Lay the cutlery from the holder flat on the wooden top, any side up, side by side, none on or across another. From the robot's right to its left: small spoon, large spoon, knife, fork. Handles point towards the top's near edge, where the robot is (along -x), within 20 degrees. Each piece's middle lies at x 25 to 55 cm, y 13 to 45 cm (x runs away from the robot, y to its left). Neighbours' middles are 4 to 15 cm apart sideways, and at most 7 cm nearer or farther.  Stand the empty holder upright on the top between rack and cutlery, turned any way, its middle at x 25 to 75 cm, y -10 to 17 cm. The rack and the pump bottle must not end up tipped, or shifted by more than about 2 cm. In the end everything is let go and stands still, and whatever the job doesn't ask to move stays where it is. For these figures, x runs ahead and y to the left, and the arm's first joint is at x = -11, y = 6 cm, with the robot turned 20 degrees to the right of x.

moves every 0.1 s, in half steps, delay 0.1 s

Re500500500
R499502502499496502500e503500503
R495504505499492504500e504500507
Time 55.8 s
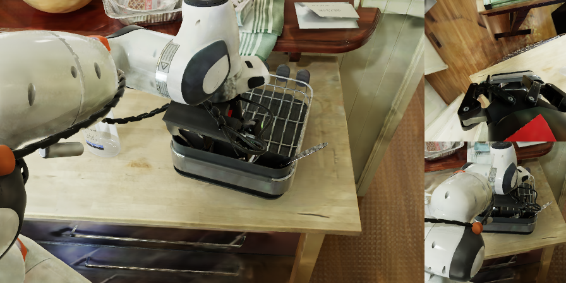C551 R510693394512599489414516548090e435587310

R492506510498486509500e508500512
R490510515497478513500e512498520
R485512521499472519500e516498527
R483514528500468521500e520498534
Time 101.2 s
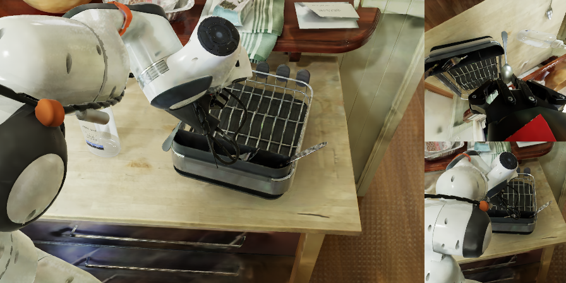C551 R490696437485589544415466540032e440587319

R428516466487490497490
R425518467484490496490
R424518465482490497490
R413522462480488495490
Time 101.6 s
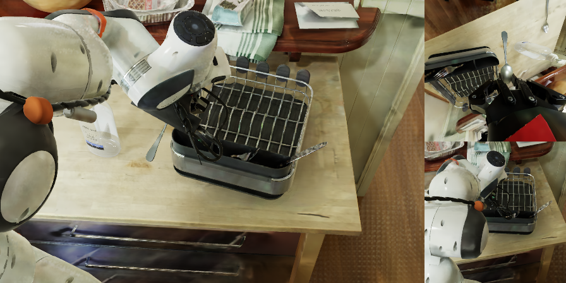C551 R479700434484593534412471538032e438587318

R431516469486492495490
R429516468484490496490
R424518465482490497490
R413522464481488497490
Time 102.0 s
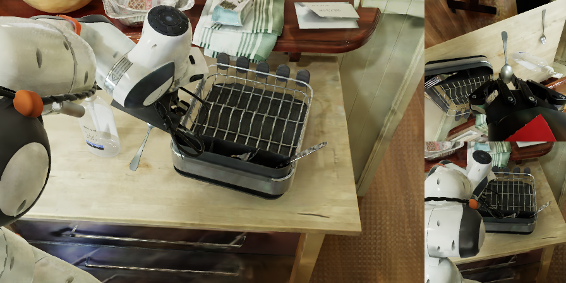C551 R468704431484596524410476536032e436587318

R432516471486490495490
R428518472484490496490
R423520469482490497490
R410524469481488497490
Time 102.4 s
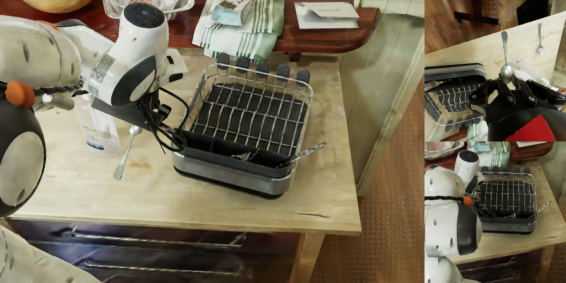C551 R458707428484598514408480533032e434587319

R427518476485490498490
R425522477484488496490
R423526476482488497490
R414532474478486496490
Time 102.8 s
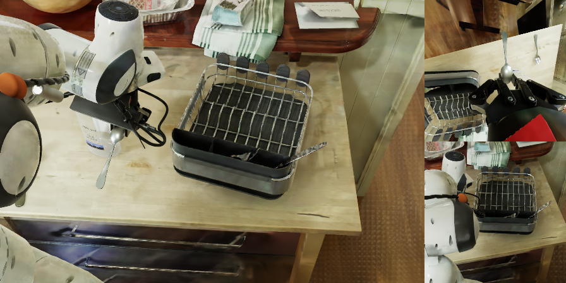C551 R447710424485599504406485530032e433587319

R429524482483490498490
R426524487483488498490
R424524488481488499490
R413528485479486498490
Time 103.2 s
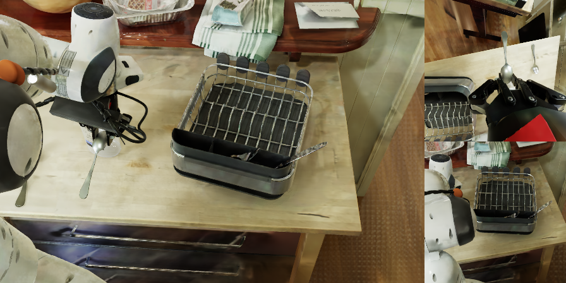C551 R436714421487599494404489526032e432588322

R429522490483490498490
R425524490483488498490
R422524488481488497490
R411528485477486498490
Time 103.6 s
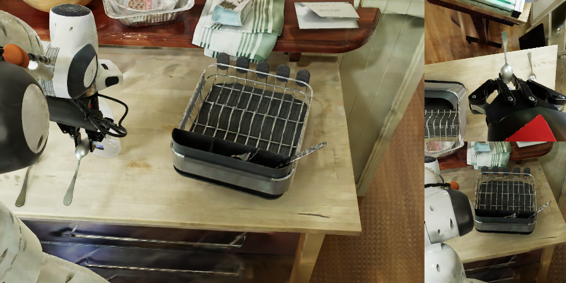C551 R425718418489598483402493521032e433588328

R427522491481490499490
R425530500481488499490
R425536508479488500490
R416544511477486498490
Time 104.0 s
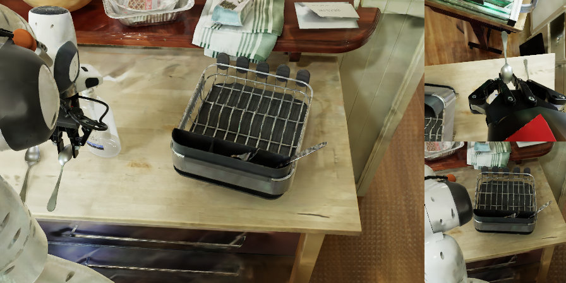C551 R416721416492596475401496517032e434590335

R430536511481490499490
R432544525479490500490
R437550536479488500490
R435556549477486498490
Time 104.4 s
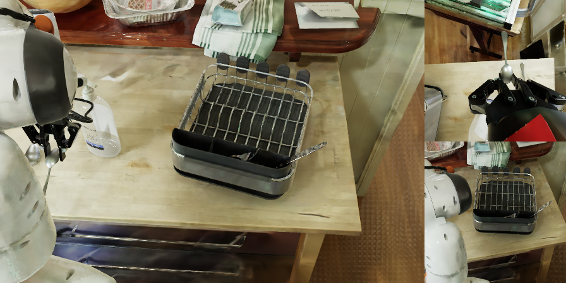C551 R407727418495594466401498512032e435594347

R445548540481490499490
R447552550485494500490
R453556556492496500490
R456558566
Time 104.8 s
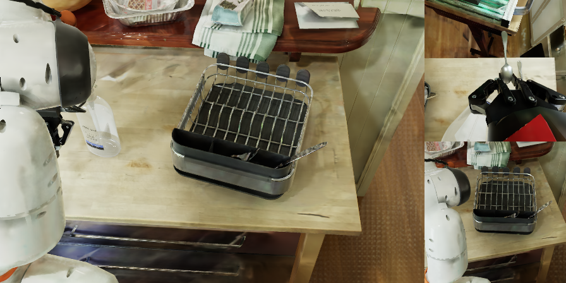C551 R400734424496591459400500508032e437601361

R464546551
R462548552
R464548551
R464546551
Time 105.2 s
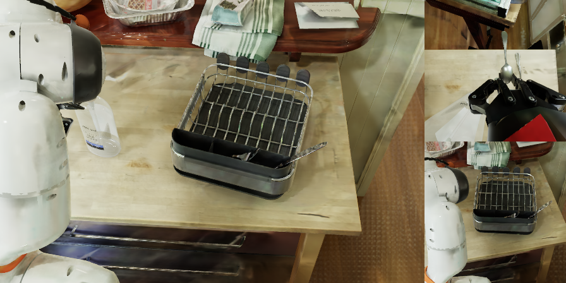C551 R396741432496591458400499508032e437609371

R466544549
R474532532
R479532520
R482530511
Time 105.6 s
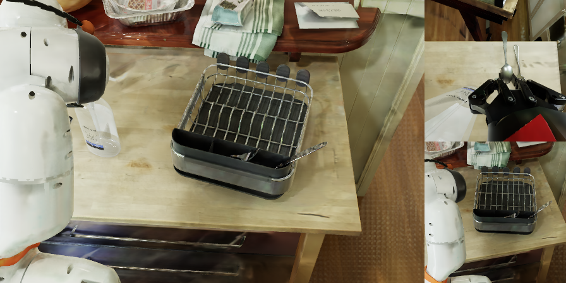C551 R393747439495590458400499508032e436616377

R485528506
R485526504
R485524504
R485524504
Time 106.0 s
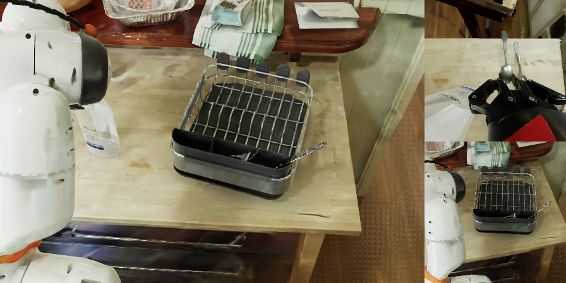C551 R393750440495590457400499508032e436619380

R485524506
R485526506
R485520506
R485516504
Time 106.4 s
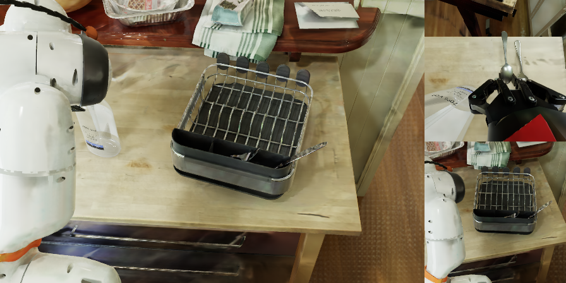C551 R393753440496590456400499508032e436621381

R485510504
R486508504
R486506504
R486506504
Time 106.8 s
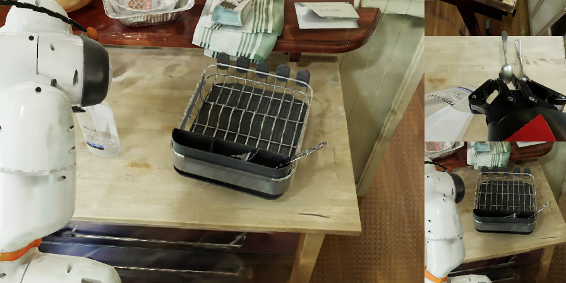C551 R393754440496590456400499508032e435622382

R486506504
R488504503
R494502502
hold
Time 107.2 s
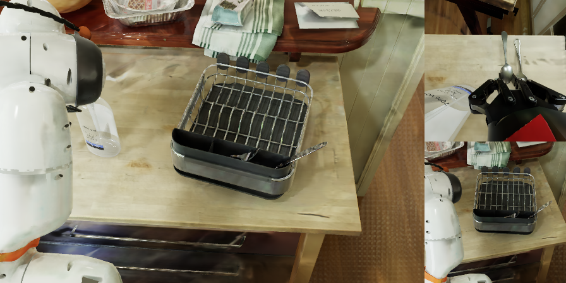C551 R391754441498590457400501506032e433622382

hold
hold
hold
hold
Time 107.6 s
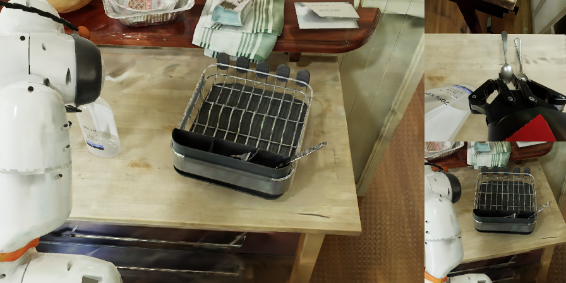C551 R391755441498590457400501506032e433622382

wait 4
R497498497
R497498497
R497498497
R497500497
R497500497
hold
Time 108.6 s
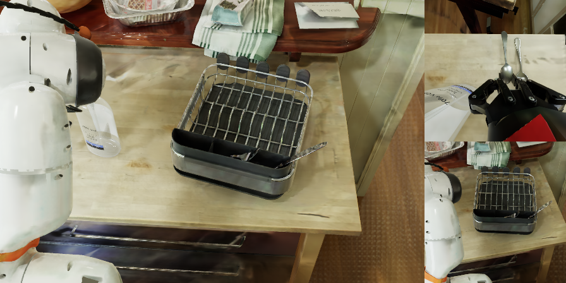C551 R391754441497590457400500507032e433622382

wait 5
R500512500
R500520500
R500528500
R501530502
R503528503
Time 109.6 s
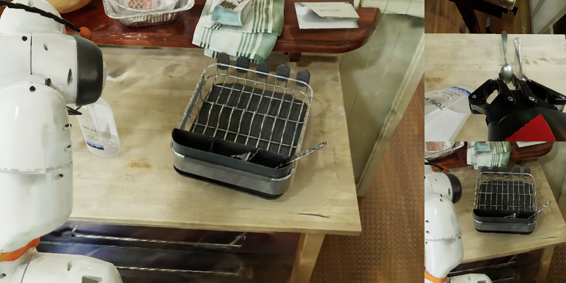C551 R391756440497590457400500507032e433622382

R505526505
R506526507
R507526509
R507524509
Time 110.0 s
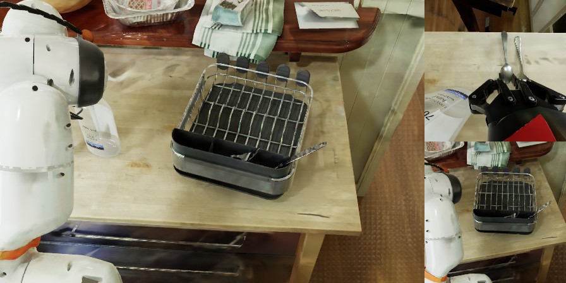C551 R390760440496590457400499507032e433624383

R509518510
R509512510
R509508510
R508506512
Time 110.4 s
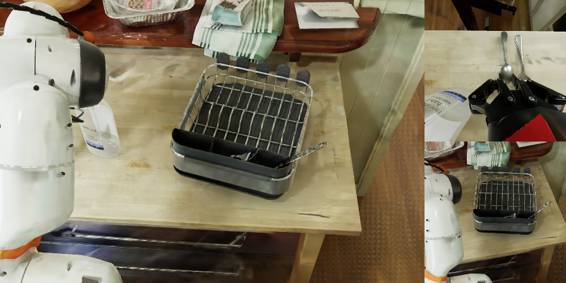C551 R390761439495590456400499508032e433625384

R507506511
R507506511
R505506509
R502506506
R501504504
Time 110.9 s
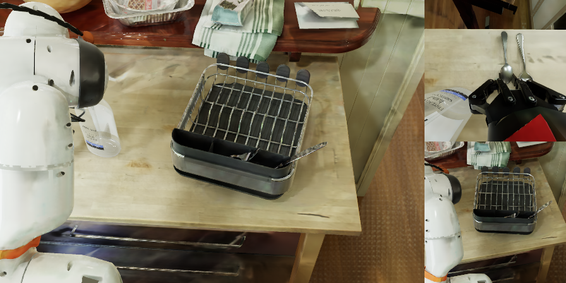C551 R391761440496590457400499507032e433625384

hold
hold
hold
R504498499
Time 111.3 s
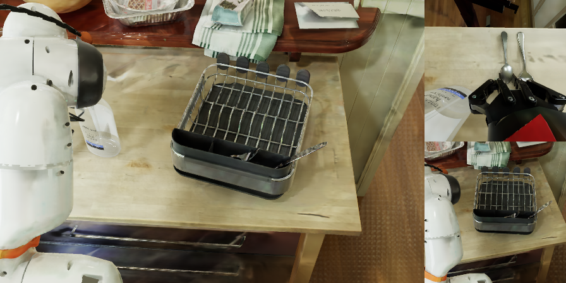C551 R391762441497590457400500506032e432626384

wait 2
R499498498
R499498498
R499498498
R499498498498502501515
R501498498498502501515
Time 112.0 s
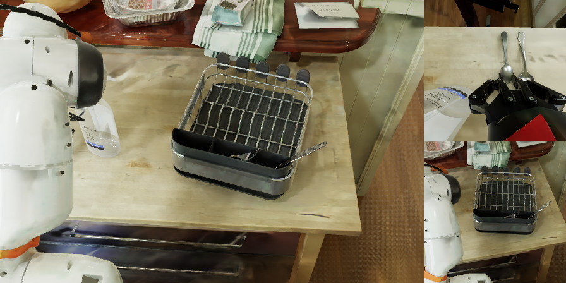C551 R391762441497590457400500506032e432626384

R499498498498502501515
R499498498498502501508
R499498498
hold
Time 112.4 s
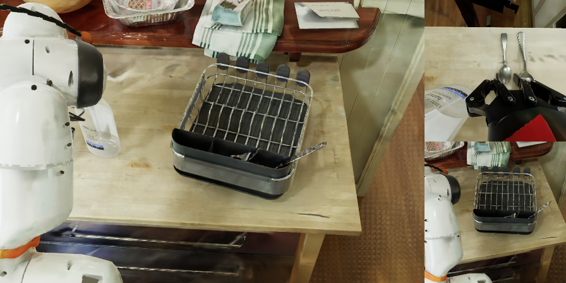C551 R391762441497590457400500506047e432626384

hold
hold
hold
R495500497
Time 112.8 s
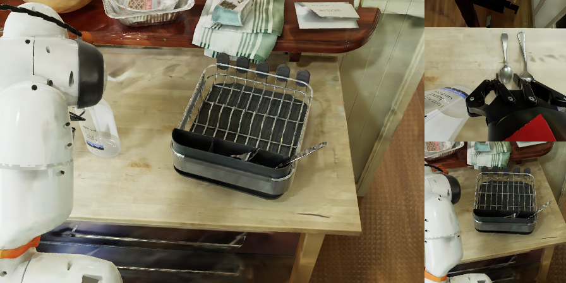C551 R392762441497590457400500507047e433626384

R495500497
R495500497
R495498497
R496498499
R496498499
R498468499
R499436498
R511404472
R524378446
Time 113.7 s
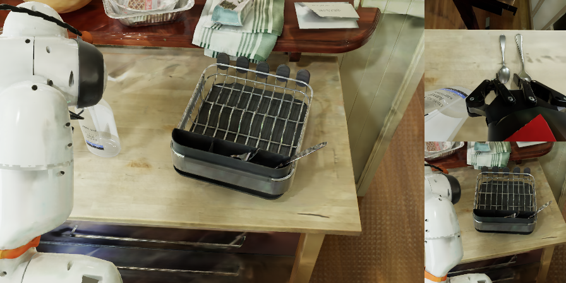C551 R390758441496590456400499508047e433623382

R539376415508510490500
R551384391513518480500
R561396375519530470500
R563406373524536466500
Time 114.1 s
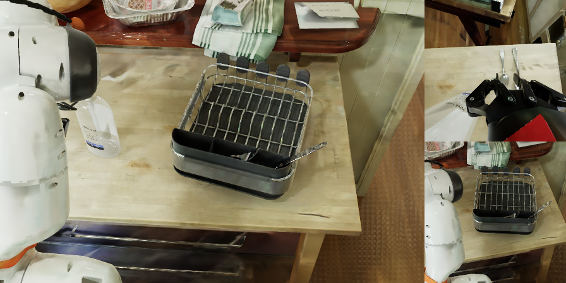C551 R393744433497590457401503513047e434612373

R573412382528540465500
R586416391530540465500
R597426413528538467500
R602438433529536469500
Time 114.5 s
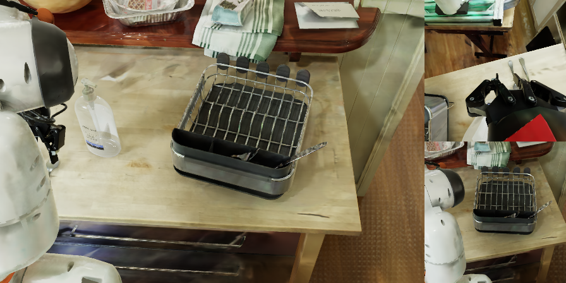C551 R403730417506593464408519534047e432596351

R597452453526532474500
R602464470524530475500
R610470484524528475500
R606478494524526475500
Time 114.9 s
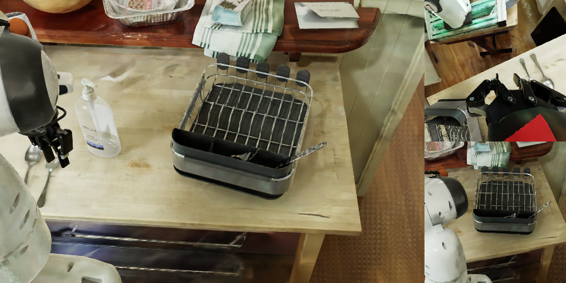C551 R413723412511595469416525548047e432591338

R610480501524526475500
R611480503524526473500
R603482505522524475500
R604482507522524475500
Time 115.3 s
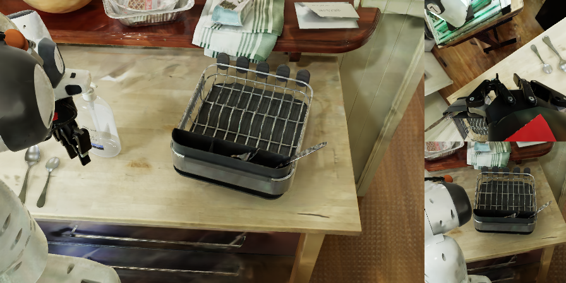C551 R427720412518595474427531562047e432589331

R606482508522524473500
R600484508522522475500
R602482507522524475500
R604482507522524475500
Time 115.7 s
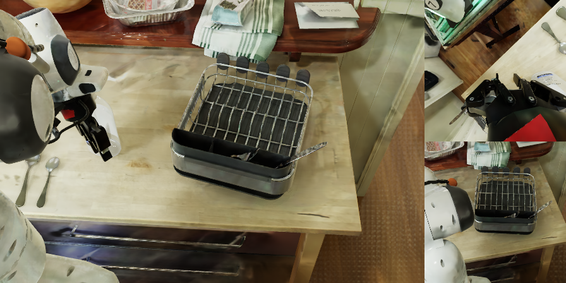C551 R440717413526594477440534573047e433588328

R597482507520522476500
R600482508520524476500
R602482507520524476500
R595482507520522476500
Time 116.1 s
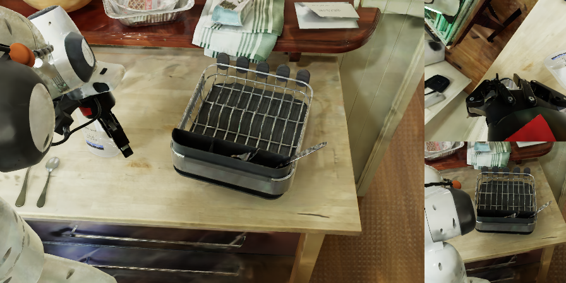C551 R455714415534592480457535584047e434588327

R598482510520522476500
R599480512520524476500
R593480514520522476500
R595480515520522476500
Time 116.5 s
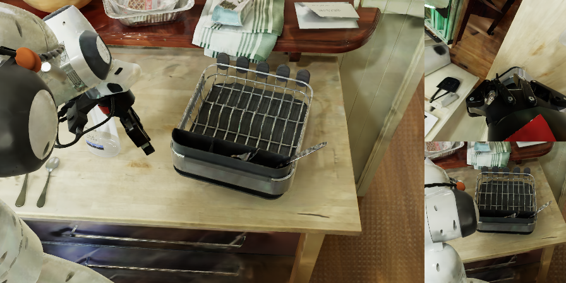C551 R467712415541589480472533590047e435588327

R598480517520522476500
R590482517517520479500
R594484518516522477500
R597486519516524477500
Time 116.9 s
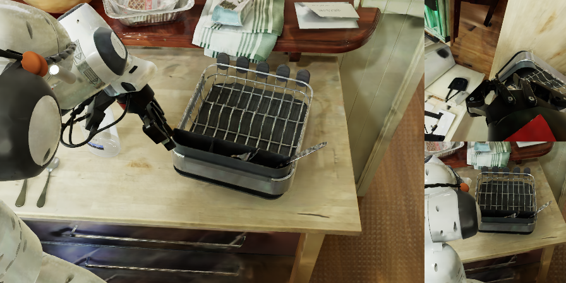C551 R480708416549585481488528595047e436588327

R592490518515522477500
R594490518515524477500
R598488517512524476500
R592486516513522478500
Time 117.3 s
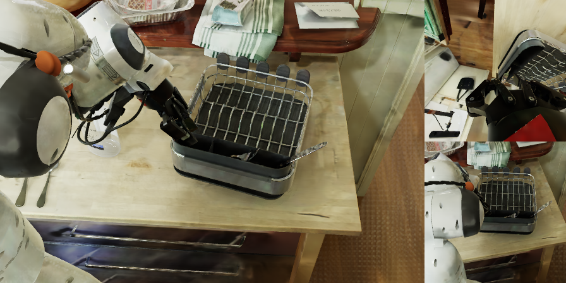C551 R493706418555581481503521598047e439589330

R594486516512524476500
R592488516511524478500
R585488516511522478500
R566494515508514483500
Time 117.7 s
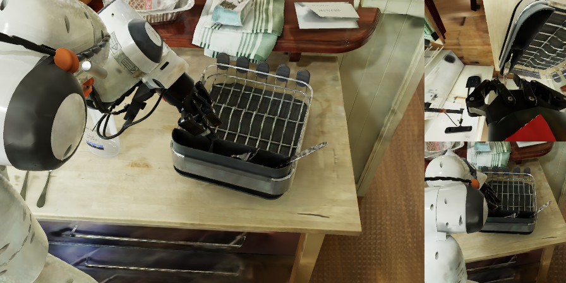C551 R506703419560577478519513597047e442590334

R555506510506512486500
R545514504505508486500
R539520500505508488500
R535520501503506489500
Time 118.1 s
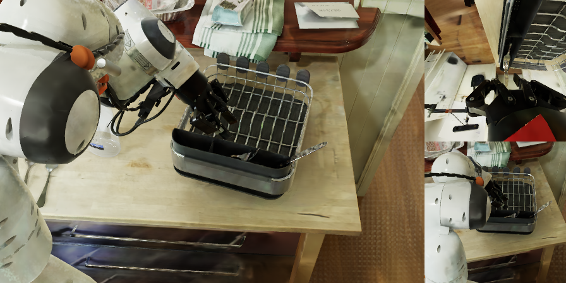C551 R513703419563574475528508596047e445591337

R531518500504504491500
R530514502502502491500
R528512503502502491500
R527512501502502491500
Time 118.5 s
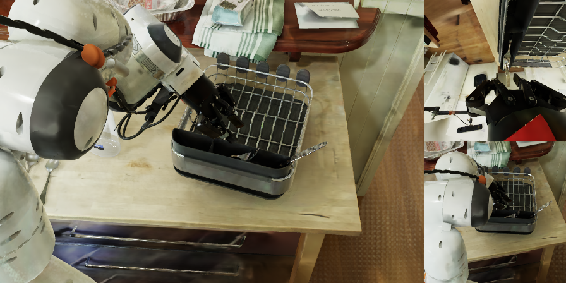C551 R517705419565572474533505594047e446592340

R525512501502502493500
R521510502
R516506504
R512504505499496496500
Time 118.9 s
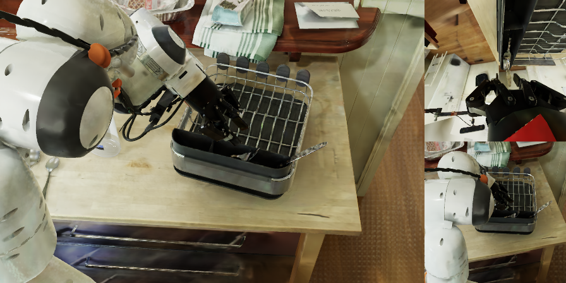C551 R519706418565571472536503593047e447592341

R510502506499494496500
R507504504
R505504503
R501504502
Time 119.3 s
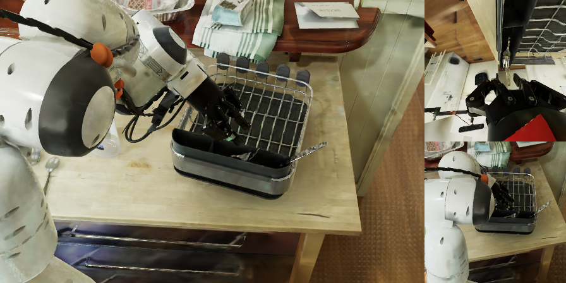C551 R520706418567569473535503594047e448593342

R499502502
R497502503
R497502503
R497502503
hold
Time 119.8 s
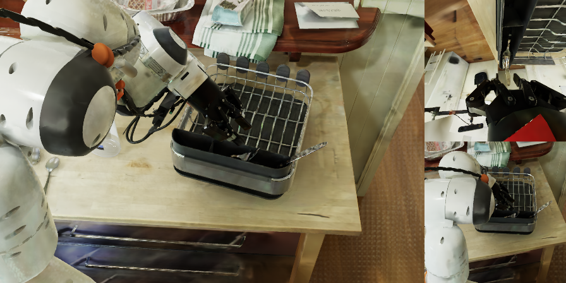C551 R520707419567569473534503594047e448593342

hold
hold
hold
hold
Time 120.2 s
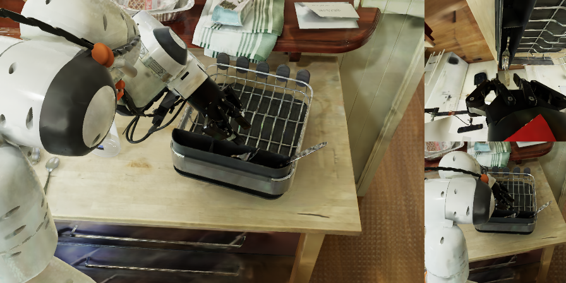C551 R520707419567570474534503594047e448593342

R508518500501498504500
R517534502502496506500
R527550501503496510500
R531554500501496510500
R527544499500496508500
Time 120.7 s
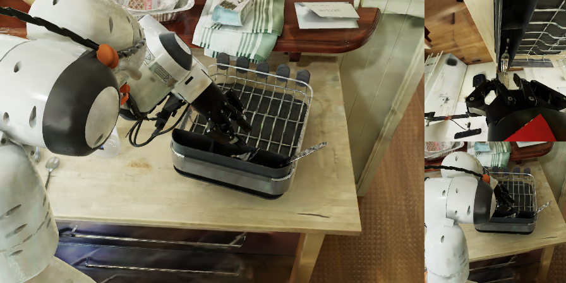C551 R522712419565572476532502595047e450593343

R527536499500496506500
R525528499
R522524498
R522520498
